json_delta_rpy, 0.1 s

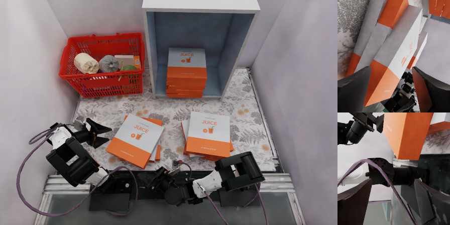R 21 132 113, 70 70 -15, 4 -25 -97, 68. L 222 323 124, 56 -64 -52, 38 -36 85, 68. Camera -168 29 962, 52 -1 -86, -3 -100 0

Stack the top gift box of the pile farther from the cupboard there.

{"right": {"position": {"x": -2.6, "y": 3.4, "z": -3.6}, "rotation": {"roll": 0.9, "pitch": 0.5, "yaw": -0.7}}, "left": {"position": {"x": -2.8, "y": 3.3, "z": -5.4}, "rotation": {"roll": -1.8, "pitch": -1.8, "yaw": 1.7}}}
